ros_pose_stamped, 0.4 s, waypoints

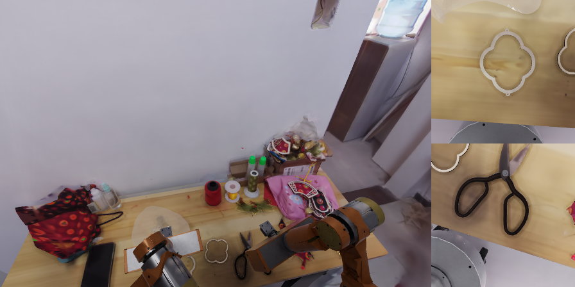R 526 -124 144, 31 17 -94, 49 -87 0, 84. L 509 127 142, 33 9 -94, 29 -96 1, 84. Base. Camera 291 -4 720, 75 3 -66, 2 -100 -2
right_pose: {position: {x: 0.5263, y: -0.1240, z: 0.1441}, orientation: {x: -0.951, y: -0.251, z: -0.173, w: 0.044}}
right_gripper: {position: 0.0835}
left_pose: {position: {x: 0.5089, y: 0.1271, z: 0.1415}, orientation: {x: -0.974, y: -0.144, z: -0.171, w: 0.021}}
left_gripper: {position: 0.0836}
base: {forward: 0.0000, left: 0.0000, turn_left: 0.000}

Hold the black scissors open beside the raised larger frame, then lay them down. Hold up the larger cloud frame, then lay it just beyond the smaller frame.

right_pose: {position: {x: 0.5263, y: -0.1240, z: 0.1442}, orientation: {x: -0.951, y: -0.251, z: -0.174, w: 0.045}}
base: {forward: 0.0201, left: -0.0005, turn_left: 0.000}
